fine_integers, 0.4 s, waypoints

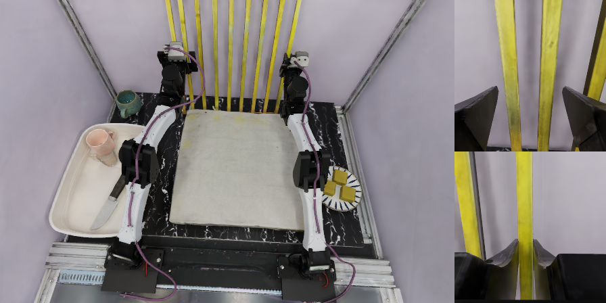R 740 -223 317, 92 4 39, 4 -100 1, 15. L 715 200 320, 97 6 23, 5 -100 2, 82. Camera -88 -7 985, 49 1 -87, 5 -100 2
74018,-22261,31684,-17227,-510,-25949,1528,71548,19958,31965,-19302,-749,-24394,8174

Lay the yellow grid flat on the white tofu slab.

73469,-22172,32260,-16946,-687,-26132,0,71545,19879,32206,-19312,-720,-24495,4212
